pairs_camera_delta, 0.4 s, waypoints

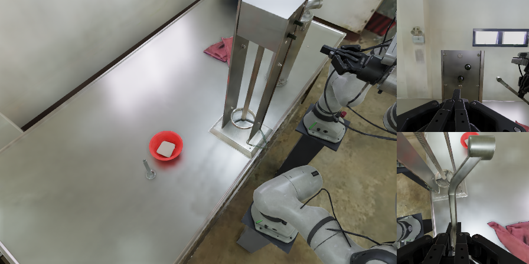R 347 -531 1081, -22 71 67, -68 -60 41, 10. L 389 -251 753, -79 -52 32, 61 -68 40, 0. Camera 1198, -1 -52 -85

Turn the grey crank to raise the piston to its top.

R: position x=+15 y=-38 z=-120 rotation rx=-9.1 ry=-8.7 rz=+3.3 grip=-10 | L: position x=+0 y=+0 z=+0 rotation rx=+0.0 ry=+0.0 rz=+0.1
